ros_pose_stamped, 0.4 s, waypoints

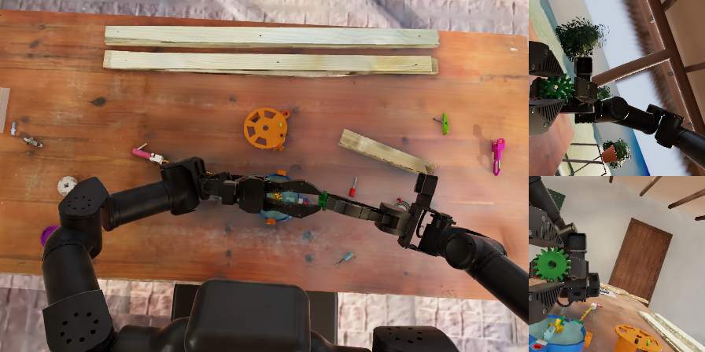R 316 -158 149, 19 98 7, 34 0 -94, 44. L 318 -128 146, -5 -99 13, -93 0 -36, 28. Camera 141 -22 1122, 22 2 -97, 7 -100 0
right_pose: {position: {x: 0.3164, y: -0.1579, z: 0.1491}, orientation: {x: -0.680, y: -0.050, z: -0.195, w: 0.705}}
right_gripper: {position: 0.0436}
left_pose: {position: {x: 0.3181, y: -0.1282, z: 0.1461}, orientation: {x: 0.358, y: -0.554, z: 0.610, w: 0.440}}
left_gripper: {position: 0.0276}

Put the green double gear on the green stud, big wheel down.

right_pose: {position: {x: 0.3164, y: -0.1582, z: 0.1488}, orientation: {x: -0.679, y: -0.050, z: -0.194, w: 0.706}}
right_gripper: {position: 0.0602}
left_pose: {position: {x: 0.3181, y: -0.1282, z: 0.1461}, orientation: {x: 0.358, y: -0.554, z: 0.608, w: 0.443}}
left_gripper: {position: 0.0000}
